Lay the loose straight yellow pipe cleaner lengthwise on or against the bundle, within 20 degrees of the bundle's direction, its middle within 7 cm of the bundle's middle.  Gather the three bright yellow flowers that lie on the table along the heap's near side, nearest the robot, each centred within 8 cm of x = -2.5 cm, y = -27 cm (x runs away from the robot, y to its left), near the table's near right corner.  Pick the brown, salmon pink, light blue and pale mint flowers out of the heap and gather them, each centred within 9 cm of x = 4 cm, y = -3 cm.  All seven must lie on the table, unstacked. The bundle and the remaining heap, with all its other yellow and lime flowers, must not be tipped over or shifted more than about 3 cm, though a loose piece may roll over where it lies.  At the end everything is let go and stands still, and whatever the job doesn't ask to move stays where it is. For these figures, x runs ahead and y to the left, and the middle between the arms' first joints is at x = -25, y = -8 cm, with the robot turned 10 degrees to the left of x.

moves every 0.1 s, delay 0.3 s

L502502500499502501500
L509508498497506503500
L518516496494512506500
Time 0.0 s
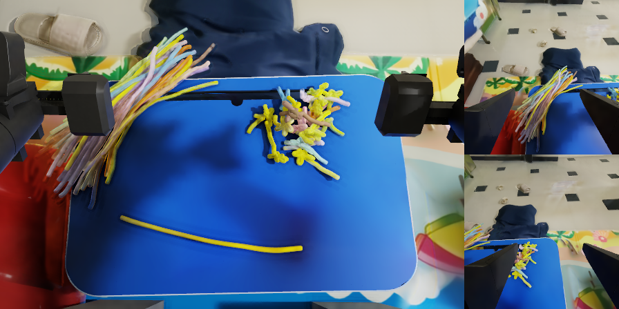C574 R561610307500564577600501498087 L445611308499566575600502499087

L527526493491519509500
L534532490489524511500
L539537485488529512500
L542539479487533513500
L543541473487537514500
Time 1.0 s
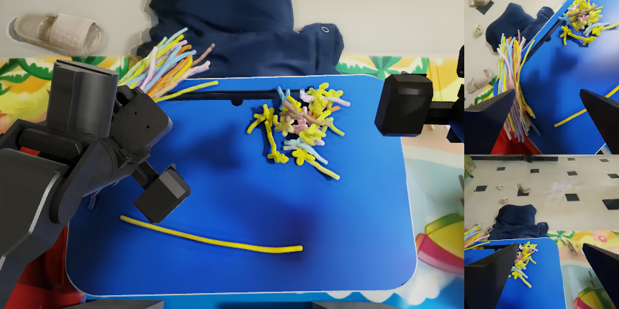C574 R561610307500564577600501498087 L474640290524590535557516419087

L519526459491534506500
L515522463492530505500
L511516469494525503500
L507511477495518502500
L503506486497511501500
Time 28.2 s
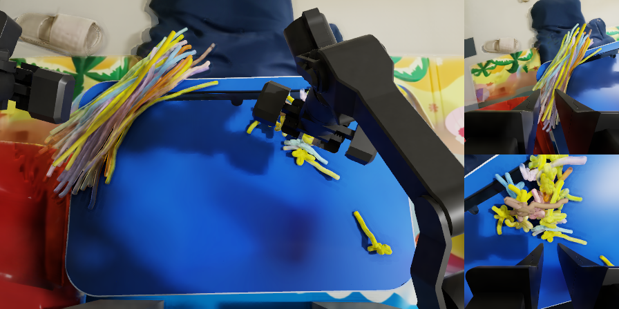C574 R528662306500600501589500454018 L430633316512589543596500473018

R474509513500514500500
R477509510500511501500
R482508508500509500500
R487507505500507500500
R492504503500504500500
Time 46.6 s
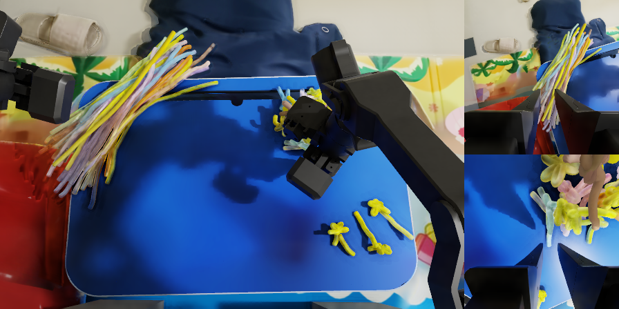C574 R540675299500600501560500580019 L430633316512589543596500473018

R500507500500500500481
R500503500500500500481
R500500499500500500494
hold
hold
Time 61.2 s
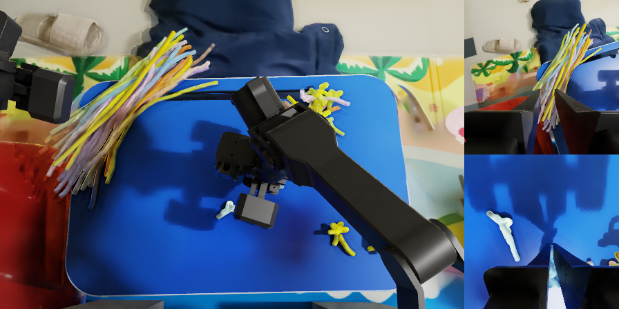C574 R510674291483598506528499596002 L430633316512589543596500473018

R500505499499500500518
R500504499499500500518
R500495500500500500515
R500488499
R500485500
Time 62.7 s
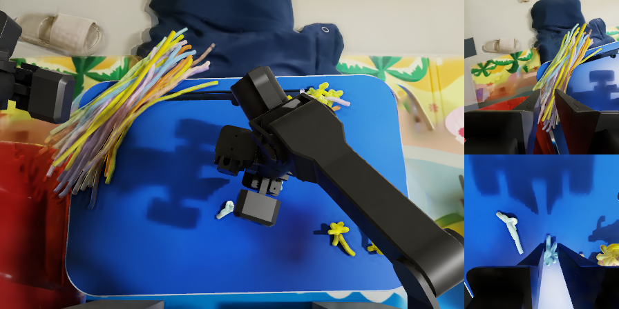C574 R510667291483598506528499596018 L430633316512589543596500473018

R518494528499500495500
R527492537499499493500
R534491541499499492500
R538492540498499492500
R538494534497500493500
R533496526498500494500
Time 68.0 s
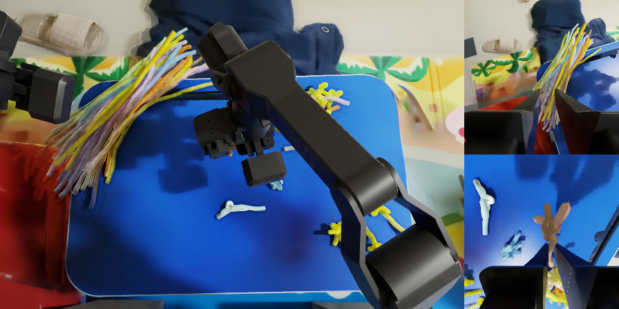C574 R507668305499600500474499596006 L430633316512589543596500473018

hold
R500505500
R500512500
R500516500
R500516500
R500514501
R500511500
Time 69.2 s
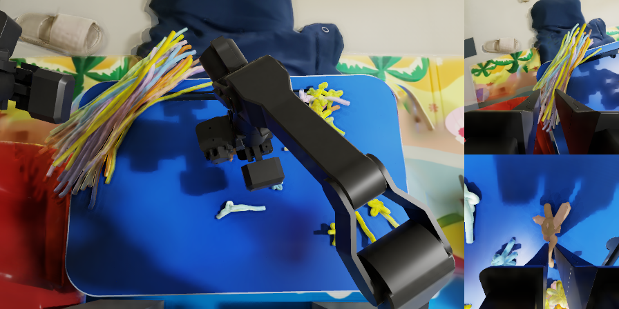C574 R507676305499600501474499596014 L430633316512589543596500473018

R500485500
R500485500
R500489501
R500489500
R500487500
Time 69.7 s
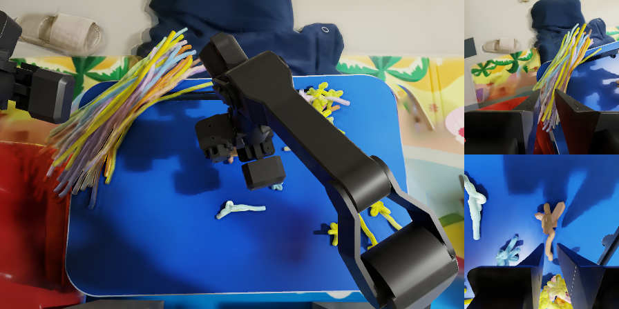C574 R507671305499600500474499596017 L430633316512589543596500473018

R500485500
R500485500
R500490500
R500496500
hold
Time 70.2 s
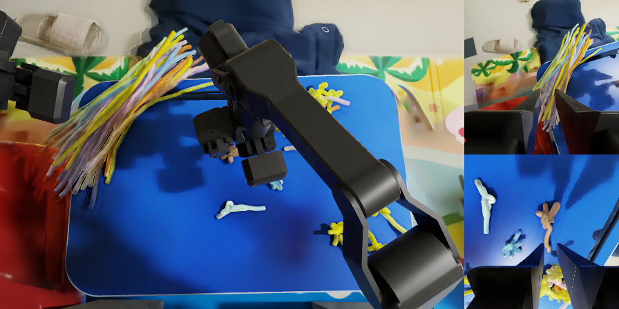C574 R507665305499600500474499596017 L430633316512589543596500473018

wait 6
R503500501499503499500
R510500506497512499500
R519501512496523500500
R528503515495533500500
R532503516494539499500
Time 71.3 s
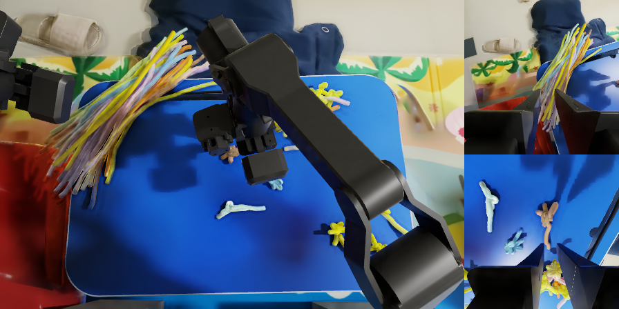C574 R508664306500600499479501598017 L430633316512589543596500473018

R536502515492541498500
R536502514492541498500
R533502511493537498500
R526503508495529498500
R516502504497518499500
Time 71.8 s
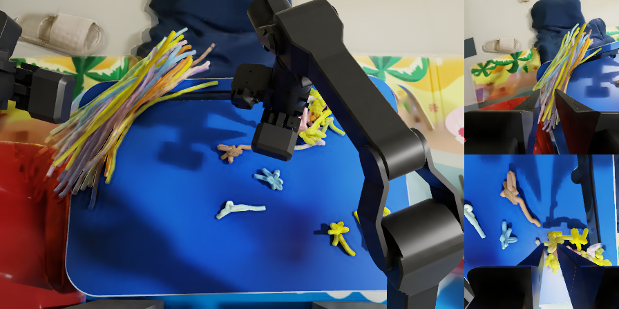C574 R526665314499599487549512587017 L430633316512589543596500473018

R506501501499507500500
hold
hold
hold
hold
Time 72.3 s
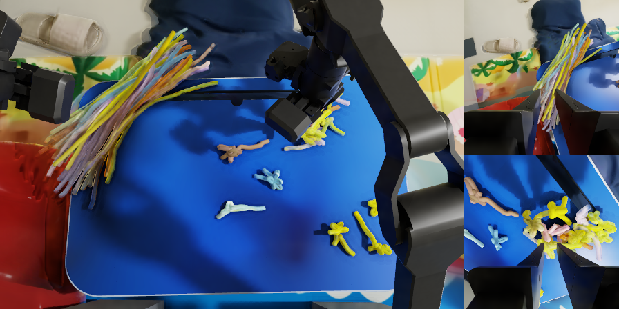C574 R532666315497599485567514573017 L430633316512589543596500473018

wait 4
R499506499
R499511498
R500515497
R499515498500501500500
R499513497
R499511497
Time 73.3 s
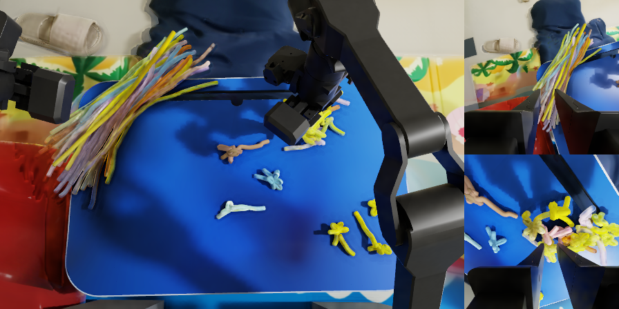C574 R532669314497599485566514574017 L430633316512589543596500473018

R500510498
R500506499500500500484
R500503499499500500484
R500503499499501500494
R502502501
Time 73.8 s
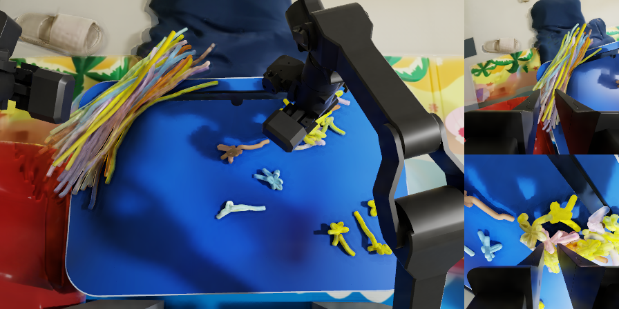C574 R530673313495599485566515573004 L430633316512589543596500473018

R501502500
R501502500
R501497500
R500491502
R504488504
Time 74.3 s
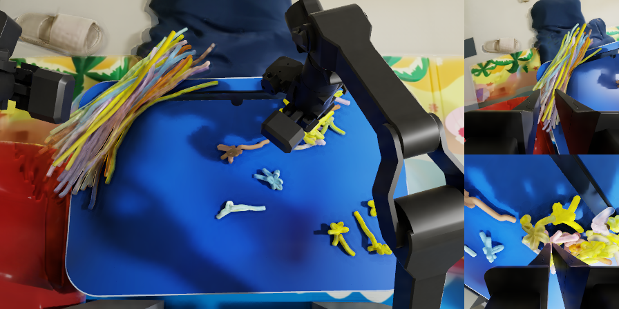C574 R531674313495599484567515573001 L430633316512589543596500473018

R507488505
R507491503
R503489501
R500485500
R500484499
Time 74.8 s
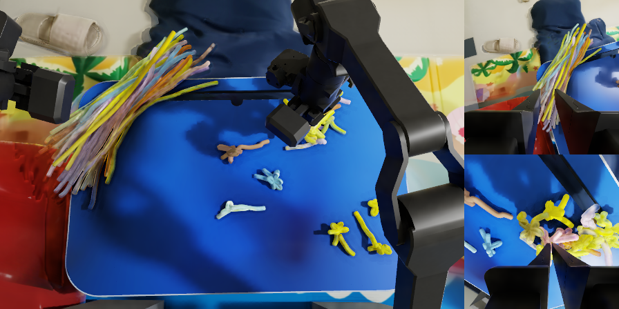C574 R534670315496599485567514572001 L430633316512589543596500473018

R499483499
R499483500
R499485500
R500491500
R500497500
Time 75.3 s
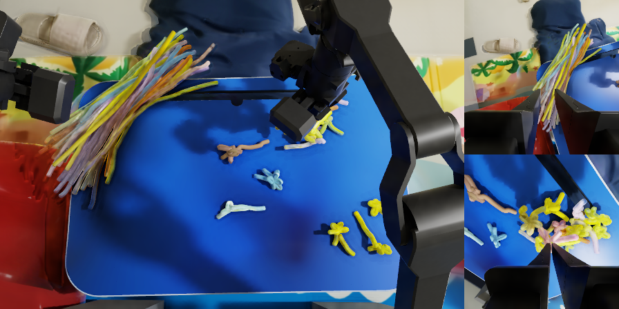C574 R534662315496599485567514573001 L430633316512589543596500473018

hold
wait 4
R493500498500496500500
R478503492501485499500
R458508482501471499500
R443512472500460500500
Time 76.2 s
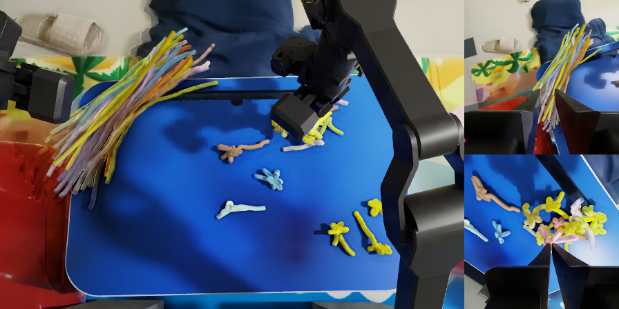C574 R533661315496599484567514573001 L430633316512589543596500473018

R437513464500454500500
R438514458500452499500
R446513457500456499500
R459511463500465499500
R477507476500478500500
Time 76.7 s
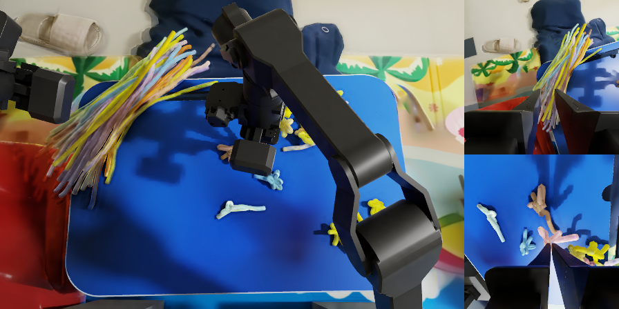C574 R506666300507599486506514599001 L430633316512589543596500473018

R491502490500491500500
R500500498
hold
hold
hold
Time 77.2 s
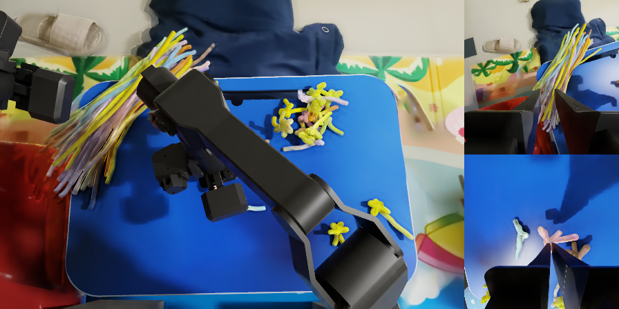C574 R495669290511599489472514595001 L430633316512589543596500473018

hold
R500505500
R499509500
R500510500
R500508500
R500505500500500500519
R500503500500500500519
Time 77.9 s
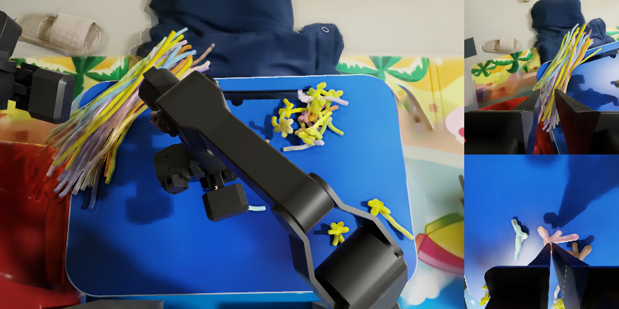C574 R495672290511599489472514595001 L430633316512589543596500473018

R500495500500500500516
R501488500
R499484501
R500485500
R500490499
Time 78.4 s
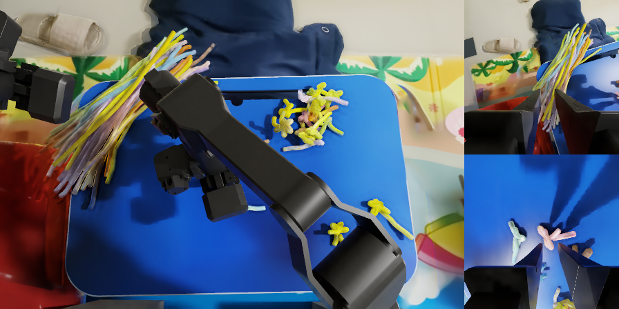C574 R495671290511599489472514595019 L430633316512589543596500473018

R500490500
R500487500
R500484500
R500485500
R499490500
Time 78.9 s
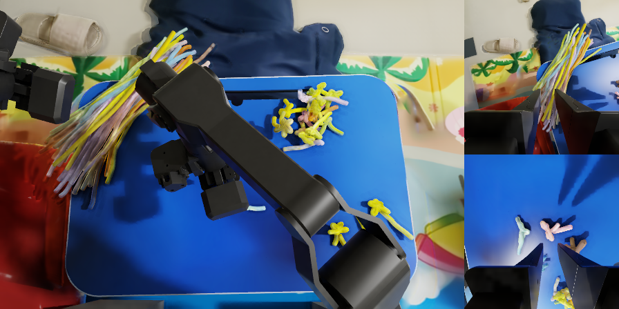C574 R495664290511599489472514595019 L430633316512589543596500473018

R500496500
hold
hold
hold
hold
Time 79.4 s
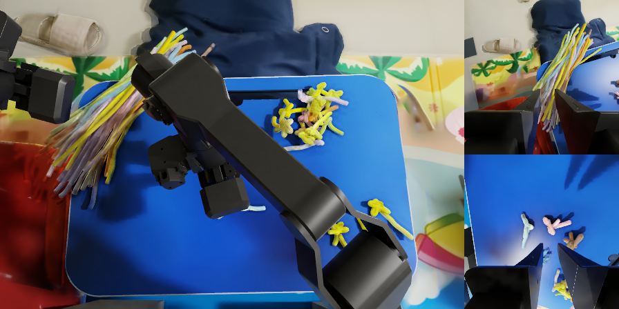C574 R495661290511599489472514595019 L430633316512589543596500473018

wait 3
R503497502501503501500
R512489507503511503500
R525478513505522506500
R538469516507531509500
R547465515509538511500
R553463512510542513500
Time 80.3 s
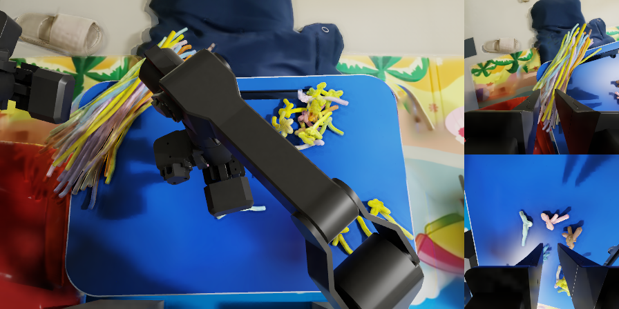C574 R502655293504600493491508599019 L430633316512589543596500473018

R556464506510544514500
R555466501510543515500
R550472496509539514500
R542479493508533512500
R531485492506526509500
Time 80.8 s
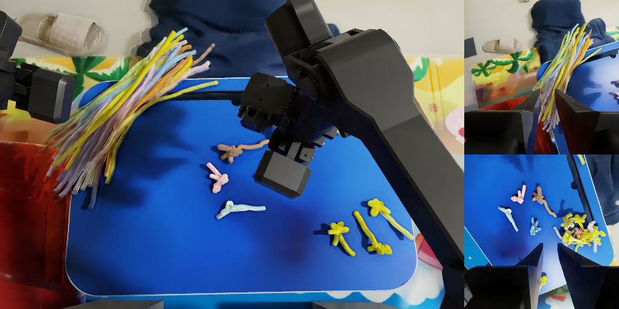C574 R526638297485598513554497584019 L430633316512589543596500473018

R518491495504516506500
R507496498502506502500
hold
hold
hold
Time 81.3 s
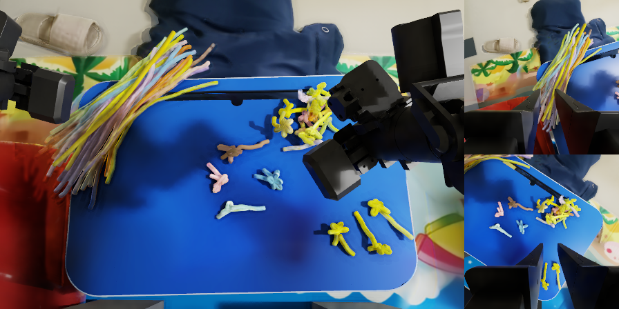C574 R539631295480594529582500557019 L430633316512589543596500473018

hold
hold
hold
hold
hold
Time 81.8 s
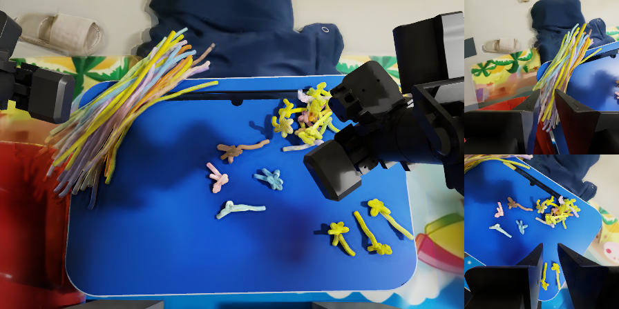C574 R539631294481594529582499557019 L430633316512589543596500473018

hold
hold
hold
hold
hold
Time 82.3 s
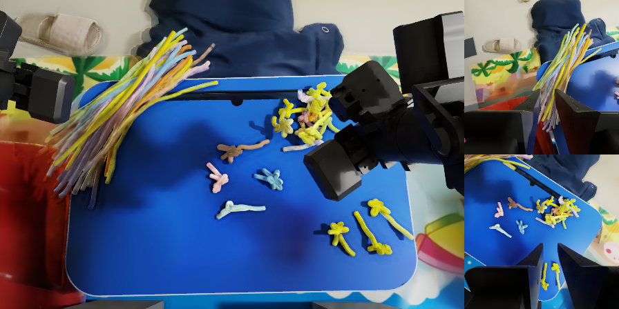C574 R539631295481594529582499557019 L430633316512589543596500473018

hold
hold
hold
hold
hold
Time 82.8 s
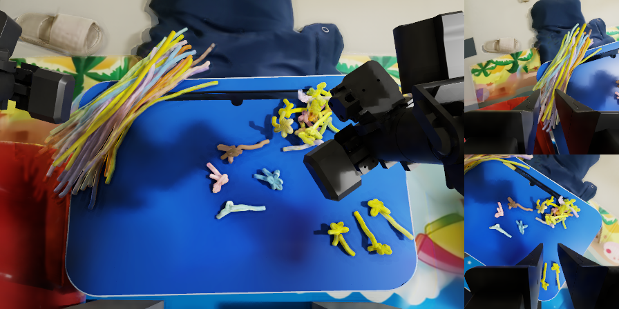C574 R539631295481594529582499557019 L430633316512589543596500473018

done
